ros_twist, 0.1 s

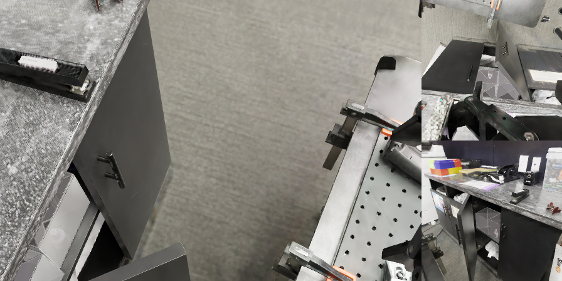R 308 188 345, 24 2 -97, -25 97 -4, 83. Camera 368 375 725, 20 -39 -90, -90 -45 0

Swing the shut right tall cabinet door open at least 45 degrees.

twist: {linear: {x: 0.166, y: -0.063, z: -0.179}, angular: {x: 0.05, y: -0.07, z: 0.02}}
gripper: {position: 0.083}
